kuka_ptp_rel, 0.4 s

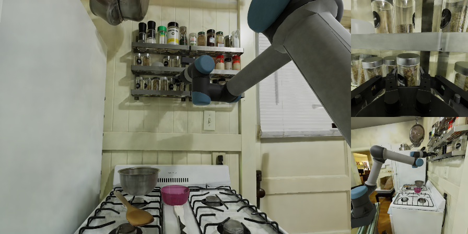R joints -181 -64 79 -196 -92 0, 814 116 551, 100 -5 0, -5 -100 1, 41. Camera -61 502 277, 92 -38 9, -38 -92 1

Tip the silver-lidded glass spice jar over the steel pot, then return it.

PTP_REL {A1 0.00, A2 0.18, A3 0.33, A4 -0.51, A5 0.00, A6 0.00}
GRIP(0.4)
